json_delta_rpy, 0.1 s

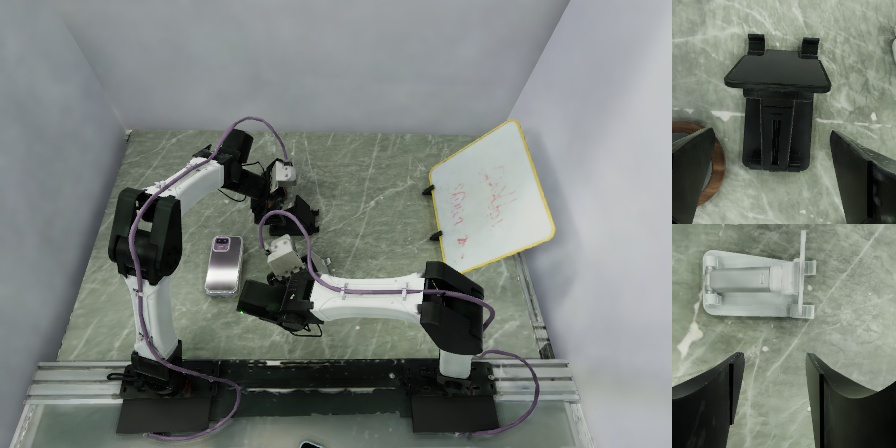R 181 7 106, 74 -4 -67, 29 -88 37, 45. L 407 82 86, 6 -77 -63, -100 -7 -1, 86. Camera -172 -12 954, 52 -4 -85, -1 -100 4

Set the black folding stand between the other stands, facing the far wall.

{"right": {"position": {"x": 0.2, "y": -0.4, "z": -0.1}}}
